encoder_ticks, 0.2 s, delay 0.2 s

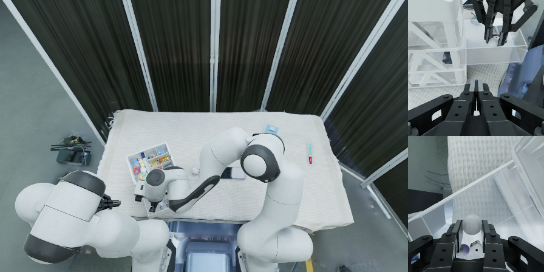R joints -5 37 68 -134 -59 147 -23, 208 248 109, 2 20 -98, 100 -9 1, 22. L joints 10 -6 63 -154 -29 104 113, 186 421 154, 30 -76 -58, -93 -37 1, 1. Camera -161 -24 1243, 56 3 -83, 3 -100 -2
1986,2465,2817,520,1372,3722,1782,22,2158,1983,2760,292,1723,3236,3328,1

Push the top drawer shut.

2006,2489,2803,538,1350,3717,1788,0,2162,1969,2759,287,1727,3241,3322,0
